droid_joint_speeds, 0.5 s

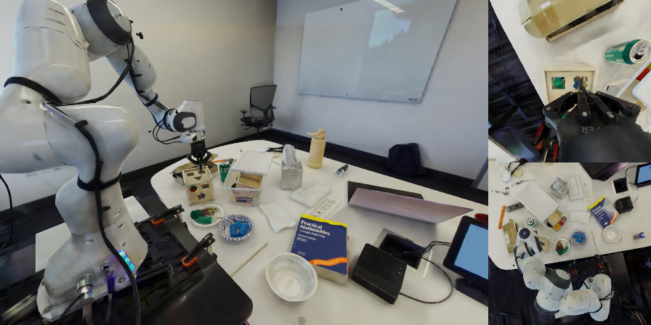R joints 69 41 -31 -118 40 147 121, 465 335 157, -1 1 -100, 92 -40 -1, 0. Camera 0 -485 631, 62 65 -44, 72 -70 -2

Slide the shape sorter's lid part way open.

[0.00, 0.00, 0.00, 0.00, 0.00, 0.00, 0.00, 1.00]
